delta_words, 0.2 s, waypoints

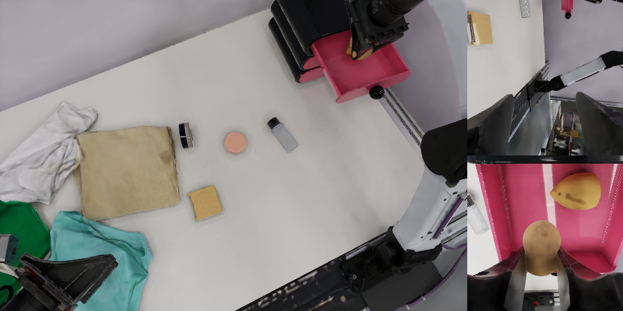R 263 537 413, -12 95 29, 94 1 34, 30. L -208 538 -1, 57 25 79, 27 -96 11, 63. Camera 751, 0 95 32, 100 0 0

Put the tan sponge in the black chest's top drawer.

R right 4 down 1 near 12 tipnear 3 tipright 2 close 6 L right 1 near 1 tipaway 0 open 1
